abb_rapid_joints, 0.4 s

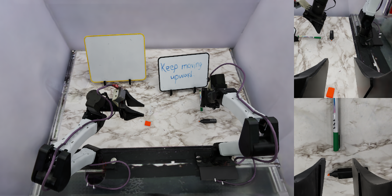R joints 3 78 46 -32 3 7, 280 -290 71, 43 -2 -90, -8 -100 -2, 43. L joints -21 60 25 45 72 -15, 174 69 248, -5 -100 4, -99 5 9, 43. Camera -175 50 956, 50 -1 -87, -2 -100 0
T_ROB_R: MoveAbsJ [2.5,77.7,46.0,-31.6,3.0,6.9], vmax, fine, tool0;
T_ROB_R: g_MoveTo 42.9;
T_ROB_L: MoveAbsJ [-20.5,60.0,25.1,44.8,72.5,-14.6], vmax, fine, tool0;
T_ROB_L: g_MoveTo 43.4;

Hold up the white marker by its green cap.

T_ROB_R: MoveAbsJ [3.8,75.4,46.6,-29.1,4.0,9.6], vmax, fine, tool0;
T_ROB_R: g_MoveTo 43.9;
T_ROB_L: MoveAbsJ [-22.1,58.6,22.5,73.3,62.5,-34.4], vmax, fine, tool0;
T_ROB_L: g_MoveTo 44.1;
